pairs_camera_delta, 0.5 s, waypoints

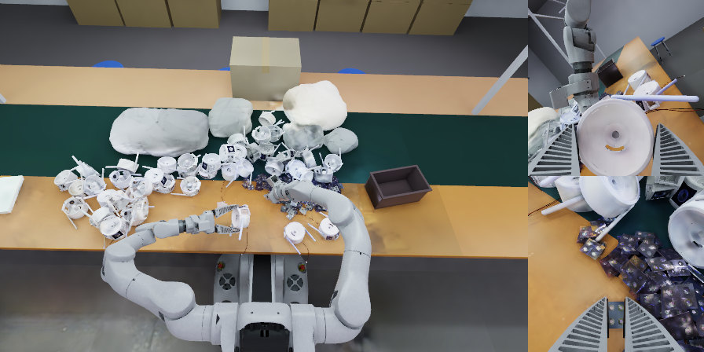R 21 103 1557, -35 12 93, 78 -51 36, 21. L -122 195 1334, 93 -9 37, 9 100 1, 104. Camera 1373, 2 -55 -83

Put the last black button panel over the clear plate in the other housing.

R: position x=-2 y=-5 z=-15 rotation rx=+0.3 ry=-1.1 rz=-0.9 grip=-5 | L: grip=-41
